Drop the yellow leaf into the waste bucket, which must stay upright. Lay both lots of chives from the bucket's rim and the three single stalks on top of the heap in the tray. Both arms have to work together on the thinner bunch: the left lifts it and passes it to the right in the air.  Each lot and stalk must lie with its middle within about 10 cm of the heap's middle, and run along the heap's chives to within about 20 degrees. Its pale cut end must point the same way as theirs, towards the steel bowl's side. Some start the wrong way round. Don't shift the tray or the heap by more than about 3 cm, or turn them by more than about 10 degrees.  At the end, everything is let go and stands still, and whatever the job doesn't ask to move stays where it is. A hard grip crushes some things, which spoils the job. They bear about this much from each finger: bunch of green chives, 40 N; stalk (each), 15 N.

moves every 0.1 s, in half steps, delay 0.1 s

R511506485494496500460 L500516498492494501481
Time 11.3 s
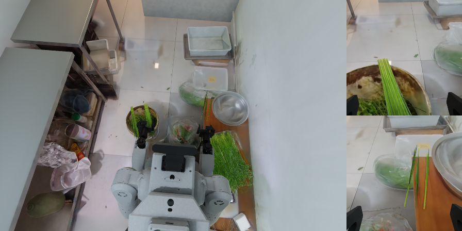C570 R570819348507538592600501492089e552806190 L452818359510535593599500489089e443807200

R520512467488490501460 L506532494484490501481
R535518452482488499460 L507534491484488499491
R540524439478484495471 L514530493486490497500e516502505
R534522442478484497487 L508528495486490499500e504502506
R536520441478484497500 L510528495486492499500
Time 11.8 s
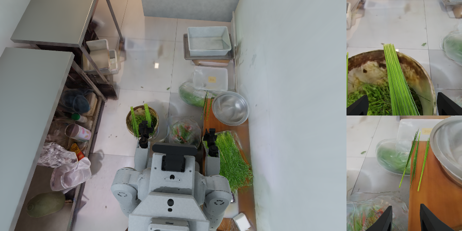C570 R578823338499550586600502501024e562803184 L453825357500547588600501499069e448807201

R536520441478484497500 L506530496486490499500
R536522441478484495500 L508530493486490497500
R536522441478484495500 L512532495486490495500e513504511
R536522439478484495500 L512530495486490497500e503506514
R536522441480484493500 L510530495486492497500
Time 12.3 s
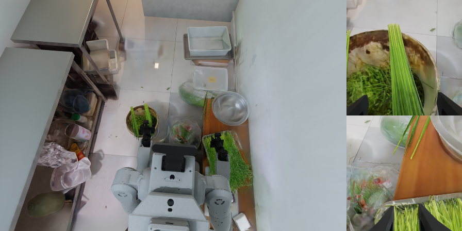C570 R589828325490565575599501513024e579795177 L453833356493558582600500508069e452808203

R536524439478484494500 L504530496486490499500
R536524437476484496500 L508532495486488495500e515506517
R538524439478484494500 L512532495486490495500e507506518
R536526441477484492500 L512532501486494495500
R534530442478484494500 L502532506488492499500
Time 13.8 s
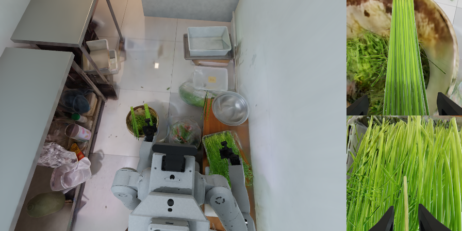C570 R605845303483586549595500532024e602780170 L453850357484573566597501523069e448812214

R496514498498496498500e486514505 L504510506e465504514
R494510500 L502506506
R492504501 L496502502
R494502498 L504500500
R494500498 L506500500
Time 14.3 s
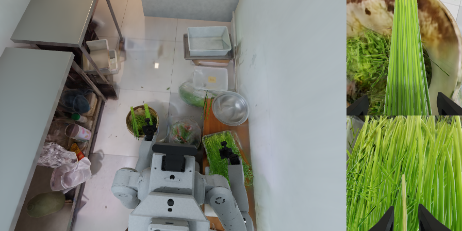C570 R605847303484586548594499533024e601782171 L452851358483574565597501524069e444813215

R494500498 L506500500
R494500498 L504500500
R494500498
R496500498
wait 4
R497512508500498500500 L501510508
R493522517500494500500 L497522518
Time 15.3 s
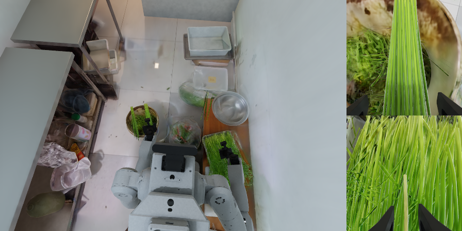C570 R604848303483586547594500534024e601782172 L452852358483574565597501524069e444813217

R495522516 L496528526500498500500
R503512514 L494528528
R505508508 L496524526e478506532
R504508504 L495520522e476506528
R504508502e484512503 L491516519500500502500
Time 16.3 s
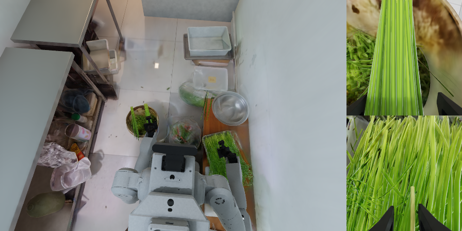C570 R602852306481586547593500537024e599785174 L453861367483574565597500525069e442815225

R508510499e484512503 L491510513
R508510499e482512503 L493506509
R508508499 L496502504
R508508497
R508508497
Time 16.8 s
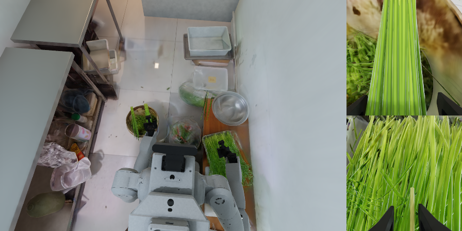C570 R602852306481586548593501537024e598786174 L452863368482574565597501526069e441815226

R508508497
R508506497
R508506497
R508506497
R508506497
R506506498
R506506498
R508506497
R508506497
R506506498
R508506497
R506506498498500498482 L500500500500500500466
R508506497498500498482 L500500500500500500466
R506508494498502498489 L500500500500500500480
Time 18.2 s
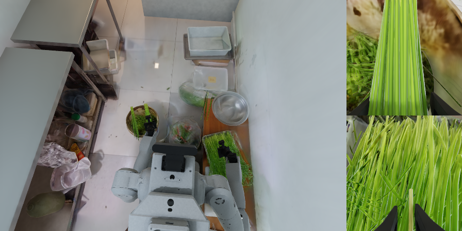C570 R602851307479585548593501538005e598787175 L451863368481574565596501526043e440815227

R512510493 L500500500500500500493
R512508495 L500500500500500498493
R512508495 L500500500500500500493
R510484495 L500478498
R508460495 L500454500
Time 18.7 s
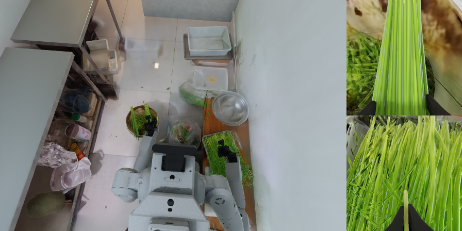C570 R602852307480586548593501537005e598786175 L451862368482574565597501526043e440815227

R504428496 L502422502
R494402500 L498404502
R484428505504494504500 L500436502
R484468505502494504500e498500500 L506476502
R484496501e492506501 L502504498
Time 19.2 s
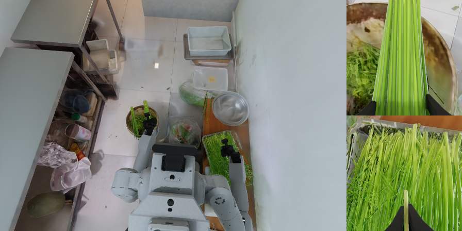C570 R605839306484587547593498536005e600784173 L451847369482573566597501526043e442815226

R486492505
R486490505
R486490505
R490492503
R492494503
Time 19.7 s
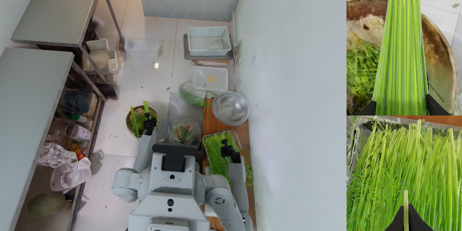C570 R604839305483587546593499536005e600784173 L452848368482574565597501526043e442815227

R496496502
hold
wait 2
R479496511503498512500 L494494500500504494490
R459492521506494524500 L486488501501508490490
R446490530508494532500 L478484503503508490490
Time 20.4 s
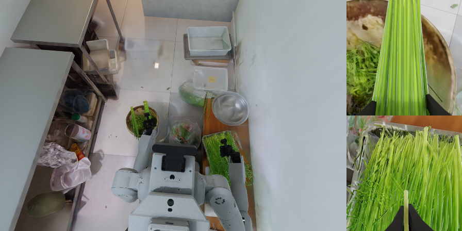C570 R599837307473584548592507539005e599786174 L452846369487574566597496524043e439815227

R442492530508494534500 L474486502503508492490
R438490532506494536500 L474486500501510490490e420490499
R438488534505496538500 L474484500501512488490e406486502
R440488538505498538500 L464480502503514490490e400482503
R438488538505498538500 L460478505505512492490
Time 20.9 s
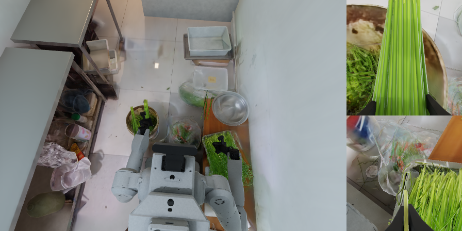C570 R583834315446568550583534544005e594793181 L447842370502573568598484514043e426813227

R436490536502498534500 L468484502501510492490
R436492536500500532500 L478486499501510488490e422476505
R452494529500500524500 L486490499501508490490e420474507
R452496529497502520500 L480490499502510494490e416470508
R444498532494502522500e486520533 L472488502502508496490
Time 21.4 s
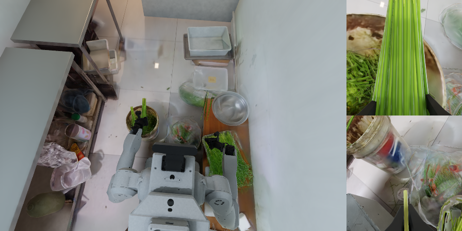C570 R569832322430552549571554545005e587801190 L442838370514572568597475507043e410808228

R440496534494500522500e490520535 L476486504502508494490
R442498534493500518500 L480488501499508492490e431468511
R446498538493502515500 L484490499499510490490e421462511
R444498538495502516500e480520537 L474490500500510494490
R436500536493500517500e488518537 L468488502500506496490
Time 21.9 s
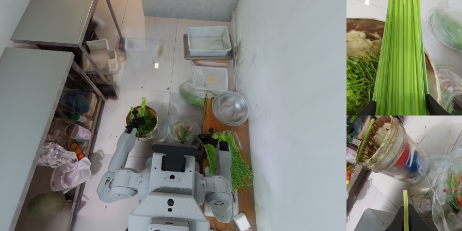C570 R552831331422540547560569541005e582806198 L438835370525570567594467499043e395802229

R444504536491500511500 L478490501499506492490e439462512
R450502535493500509500 L488492499499508490490e431456515
R444498538493500511500 L476492500499510492490e427452515
R434504537491498511500e531506544 L464486506500508494490
R442506532490496507500e539502543 L474488504500508494490
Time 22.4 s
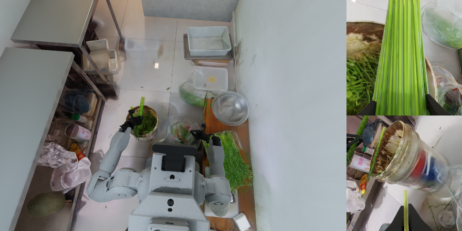C570 R535832339417535544551579535005e578810208 L433832371535567565591459493043e382793231

R458508537492496503500 L480490501499508492490e453462513
R457508541492496503500 L484490499497508490490e445454516
R446506536492496503500e522504555 L474490502498508494490
R444506534492496503500e522504555 L472488504500508494490
R452508537492496503500 L478488501499508492490
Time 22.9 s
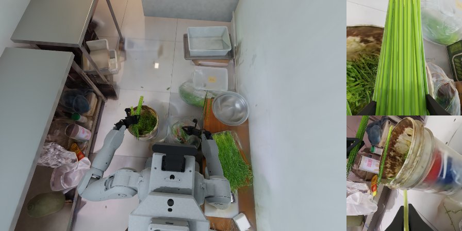C570 R520834347414534538547583530005e582812220 L430828372545564562587452487043e372785234

R457510541492498501500 L484492497497508492490e459458515
R449506540492496503500e500506560 L478492501497508492490e453450519
R436504536492494507500e498504564 L472486504498508494490
R446506536492496505500 L474486506498506494490
R453508543492498503500 L486494503e475468514
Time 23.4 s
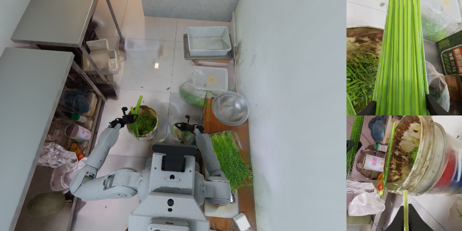C570 R508837356412535532544586525005e582813234 L425825372554561558582445482043e365778237

R441506542492496505500e488502565 L494500500e475470512
R438504536494494504500e496498564 L494500500
R449502542494496504500 L492496505
R451508545492498505500 L496496502
R444508538492496505500e488494563 L498498502e486482507
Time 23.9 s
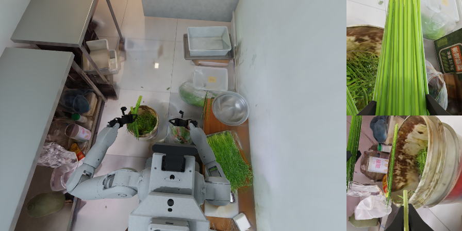C570 R495839366410533528539590520005e578813248 L426826371555562556581444482043e362774238

R434504533492496507500e497490568 Le485480509
R442504538494494504500 L496498500
R461506547496498502500
R451508545494498504500
R436506538492496507500e483482573
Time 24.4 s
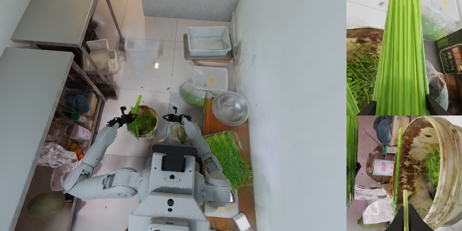C570 R481840375407530523534593516005e572812263 L425825371555562556581445482043e361772239

R430506529492494507500e491478575
R445502540496494504500 Le490488505
R456502557496498504500 Le490486507
R449504546496496504500
R436506534494494504500e469468574 L496498504
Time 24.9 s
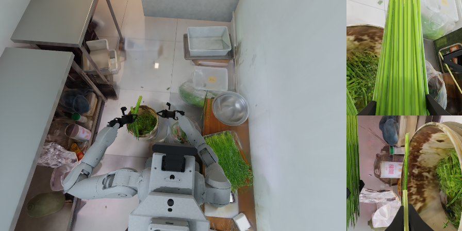C570 R466842384405526518528595512005e564807279 L425826371555562556581444482043e360771240

R428504533494494506500e465462579
R445506542494496504500
R450500554496498504536
R439500544496494506536
R434506535496494504524e433448571
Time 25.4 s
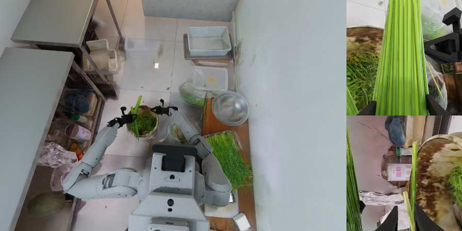C570 R451844392403520512521598508035e554799293 L425826371555562556581444482043e360771240

R459500519498496502505e463466545
R491494513
R502494506
R512512503
R522510495498504498536 L512498497500500496490
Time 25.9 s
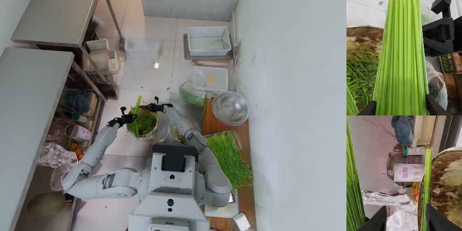C570 R442841395402517509518598508039e548795300 L425826371555562556581444482043e360771240

R529502490498506500536 L526496494499500492490
R551492479498510504522 L551492489497500486490
R566490469498514502500e590538444 L571490483497502482490
R564494470498514504500e587530450 L569488485497502484490
R568498471498512500500 L565484490499502484490
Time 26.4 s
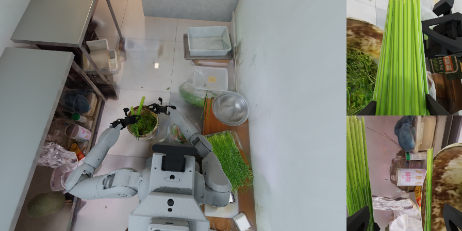C570 R453837391403515518516599506075e559801291 L437825367562557554575436483043e363775239

R570490471498514502500 L568482491499500482490
R564482468498514506500 L569484489497500482490
R566488465498514502500 L575484487497502480490
R568490465498514502500e572512443 L577482487497502480490
R566486467498514504500e571506447 L573482489497500480490
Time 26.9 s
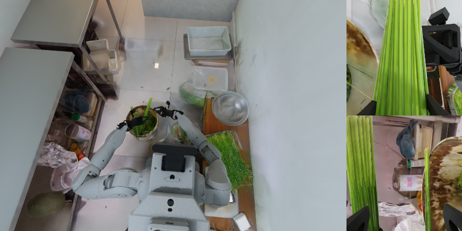C570 R468832385406512530514599503075e575806278 L452823364569550552565425486043e370782238

R570488469500514502500 L573480489499500480490
R568484469500514502500 L575482487497500480490
R562486466498512504500 L573482487497502482490
R564492466498514502500 L575480489499502480490
R568488467498516502500 L573480489499500480490
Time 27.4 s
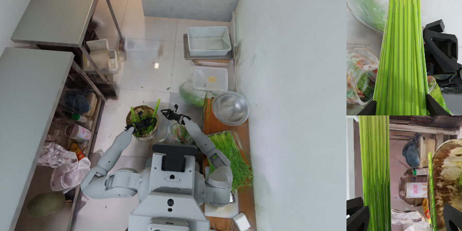C570 R484827379410510542511599502075e589807264 L470821360576541550553416488043e378791237

R564486466498514504500 L571480489497500480490
R564488466498512502500 L573480487497502482490
R566486465498514502500e533498430 L575478489497500480490
R564484468500514502500e529498432 L572478491499500480490
R560488464498514504500 L573478489499500480490
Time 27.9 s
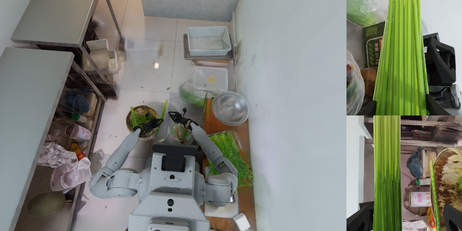C570 R501820373416506554508600501075e599806250 L487818357582531549539408492043e388798236

R557490460498512504500 L575480487497500480490
R560488464498512504500 L573478489497500480490
R566486469498514502500 L573478487497502480490
R566484467498516502500 L573478489497502480490
R560486466500514502500e524486436 L570480491499500480490e568530491
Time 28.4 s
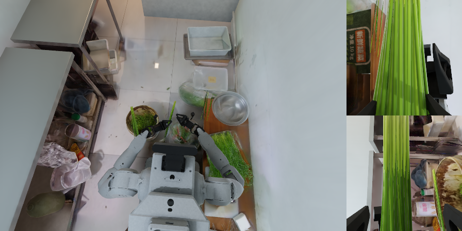C570 R516815366423504564505600500075e607803236 L504815353586520547526403495043e400805235

R558488464498512502500e520484437 L573478489499500480490e571530487
R558488464498512504500 L575480485497500480490
R552486466498512504500 L571482485497502482490
R537496477498508500500 L544484495499500488490
R529496482500506500500 L532484500499500490490
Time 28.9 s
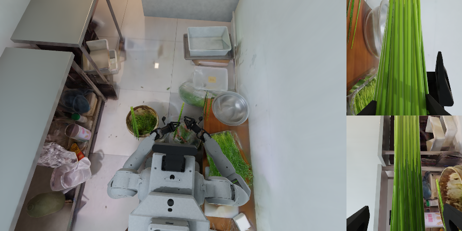C570 R529811360431502572502600500075e613799223 L520812349588510546512401499043e413810233

R529494484500506502500 L532484498499500490490
R529490484500506502500 L534488496499500490490
R523498484498506500500 L534488494499500490490
R517498487 L526486496499500492490
R515498489500502502500 L520488499502500494490
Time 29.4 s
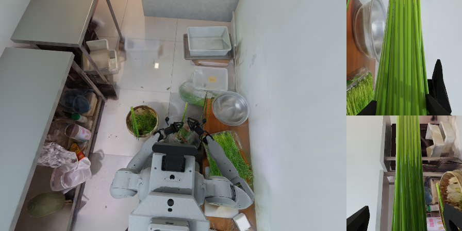C570 R535809357434501575501600499075e616796218 L526811348589505546506400501043e418812232

R516498493500504502500e497498482 L518490499502502494490
R514498493e495500480 L520490499500502494490
R511498489 L520490499e526506496
R509498491500502500500 L518488499502500496490
R506500494 L514490497
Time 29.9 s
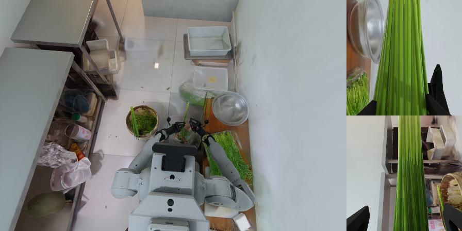C570 R538808355436500576500600500075e616795215 L529810348588503547503400501043e421813232

R502502496 L506494498
L504496498
L504494500
L502494500
L502496500
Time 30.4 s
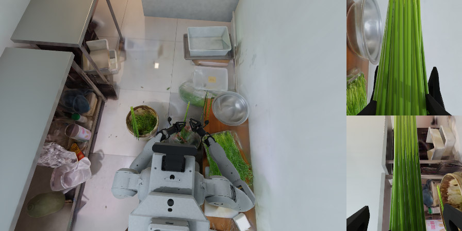C570 R539809355436500577500600500075e615796215 L530809348589502546502400500043e423813232

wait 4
R487500513
R474498524
R468498530
R470492530
R478494526
R487500515
R489500513500500500495
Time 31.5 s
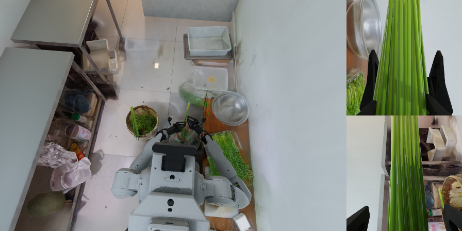C570 R533808360436500577500600500075e612799219 L530809348589502546502400500043e423813232

R487502511500500500495
R485500513500500500490
R485498513500500500490
R487500513500500500490
R487500513500500500490
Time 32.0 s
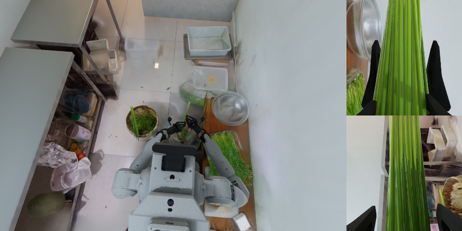C570 R530808363436500577500600500058e609801221 L530809348589502546502400500043e423813232

R491500509500500500490
R494500504500500500490
R496502502500498498490
R496500502500498498490
R498500502500500500490e492504501
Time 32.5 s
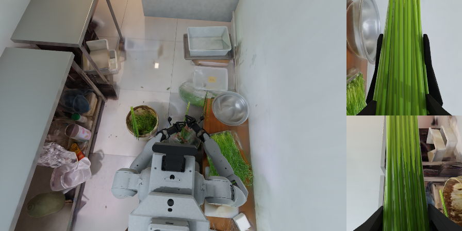C570 R529808364436500577500600499042e608802223 L530809349588501547501400500043e423813232

R498500502500500500490e492504499
R496502498500498500495
R500500500500500500495
R500500498500500500495
R500500500500500500505
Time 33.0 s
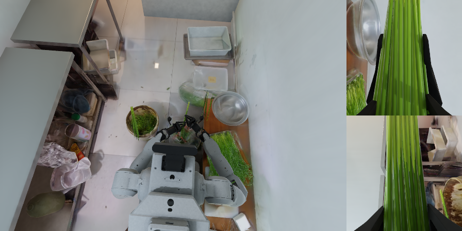C570 R529808364436500577500600499042e608802223 L530809349588501547502400500043e423813232

hold
L500502498500500500530
L500500498500500500530
L498500498500500500521
L496500500
R519498485500502496500 L475502492503498508500
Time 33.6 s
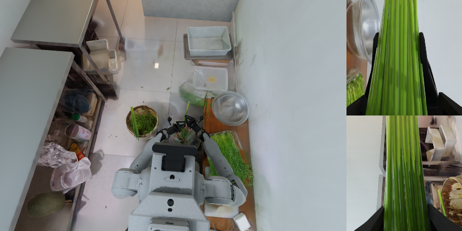C570 R529809364436501577501600499042e609801221 L530809349588501547501400500071e421813231

R536498468497502492500 L457502481503496518500
R551498452497502488500 L444506476506494524500
R560508446495502486500 L442514476504494524500
R557504448495502486500 L448512479503494522500
R554502446495502488500 L449512483503494522485
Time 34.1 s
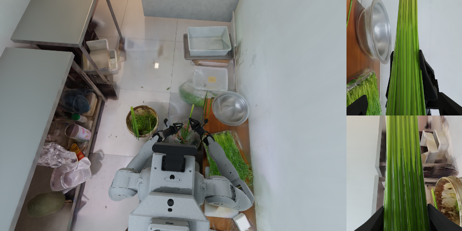C570 R540808355438507578509600498042e617794213 L520808344586513550517402496071e414810226

R554502446495502488500e540448443 L445510486503494522485
R554504446495502486500e536448445 L445514490503494522492
R550506444495502486500 L445516492504494524500e468480476
R550508442495502486500 L446518496502494524500e472482478
R552506446495502486500 L446516496501492522500
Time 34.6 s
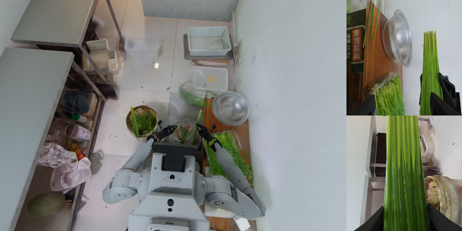C570 R554807343442515580519598495042e627781201 L507810342579527555535407495055e405805222

R552510446495498484500 L446520498501494522500
R550512444495496482500 L444524500502494524500
R552514446493496480500 L444522506502494524500
R550518446493494478500 L444520506501494522500
R554522444492492474500e513440455 L442520506501494522500
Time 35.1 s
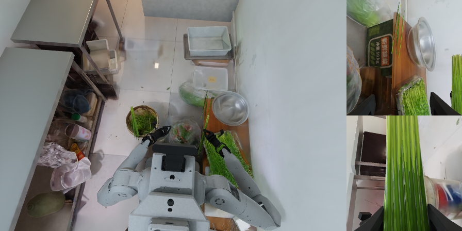C570 R568808332444526579533594492042e635764192 L495815342570540559552415496055e398801219

R554524444492492474500e494458446 L444522506500494524500
R556528444492492472500 L442522504500494524500
R552534442490490473500 L438520506500492526500e480486493
R541530453490490477500e471496454 L446520506499494522500e485488493
R539528461492488474500e455522451 L446520506499494522500
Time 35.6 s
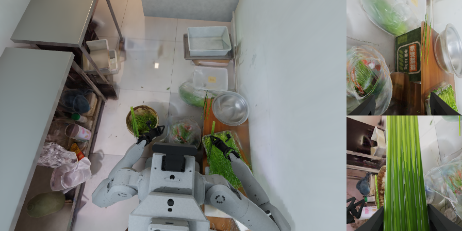C570 R581814320446545571556582491042e635755182 L480820345556554564569428500055e392797218

R550526467496488470500e438540446 L434524506498492528500
R541520477499494480500 L448520504497494522500
R535520480497492482500 L448518506497496520500
R542528473496486472500e473516482 L436522506498494526500
R535520482499490478500e462530478 L448518506499494522500
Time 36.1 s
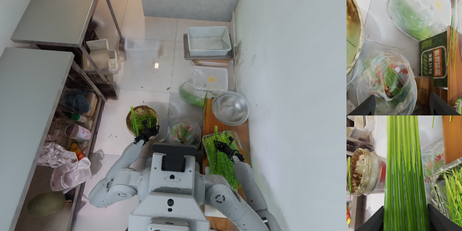C570 R590820313449559562575566498042e628758175 L468825346541565565582443506055e389795218

R531524482499494480500 L446516508497494520500e492494499
R533528480498488474500 L436522506496492524500
R527520486497488478500e488510495 L450516505497494520500
R531520484499490478500e485512493 L452520505495494520500
R537526481500488472500 L436524508494492526500
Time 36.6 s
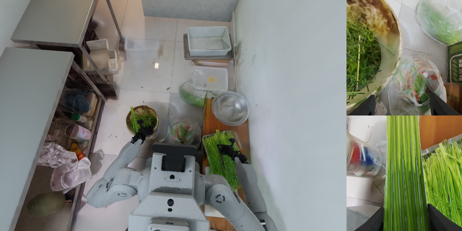C570 R598827307456570557586551504042e624760172 L456829347525572565590458512055e386794219

R529520488501492480500 L448518508497494520500
R527522484499490480500e487506493 L448516508497494520500e508504497
R537528479500484472500e479514487 L434522508494492526500e516510497
R531522486501490478500 L452516507495492518500
R529520488503494480500 L456520507495494516500
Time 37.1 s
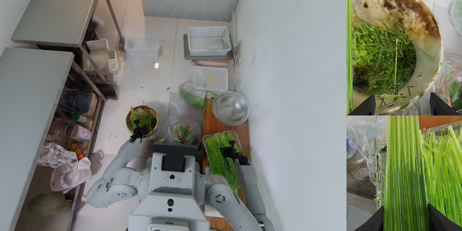C570 R605833302466578552594531513042e621762169 L441835348505579561596478520055e387794219

R537526483504488472500e477510486 L439524510494492522500
R529522484503490478500e471518486 L449516511495494518500e518514501
R527528484503494480500 L449524511495494516500e522516501
R531532484504490476500 L451530511495492516500
R529528484503488478500e477514490 L459530509495494514500
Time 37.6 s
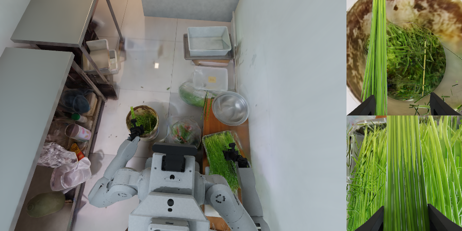C570 R613839299480582553597509523042e616764166 L430841349490581557597494525055e389796220

R515532489501494490500e468526494 L465526512499496510500
R510534495502500496500 L475522512e512508499
R506530504502500496500 L481518509e518510497
R506522504e468532502 L486518505
R508516505504498496500e460538501 L490516505
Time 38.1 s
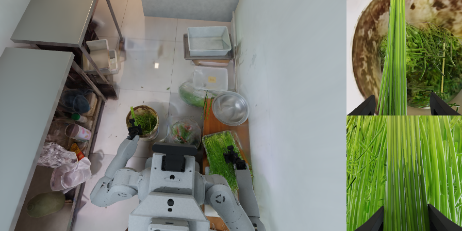C570 R615848295482585550596503529042e611768166 L424846351485581556596499527055e391797220

R509510509506502498500 L488512505498500502500
R504512504 L488510505e512508499
R504514502e474524502 L488508507e514508499
R506514502500500496500e466528502 L492510505
R504510506 L494508504
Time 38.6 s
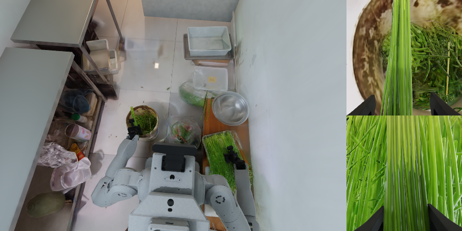C570 R617850296484584552596501529042e606773166 L422849352485582555596500527055e392798220

R502508502 L492502505
R502506500e490508501 L496498504
R504504500 L496498502
R504504500 L496498504
R504504500 L496498504
